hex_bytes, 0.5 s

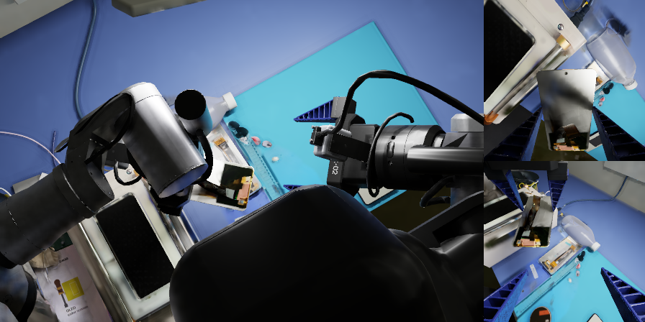R 81 983 172, -81 58 13, 16 0 99, 103. L -85 1000 140, 0 100 0, 21 0 98, 71. Camera 1163, 0 99 16, 100 0 0

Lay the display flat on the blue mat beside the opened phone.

8CA72989C91981175300074690880C7ED7FD5F06B5
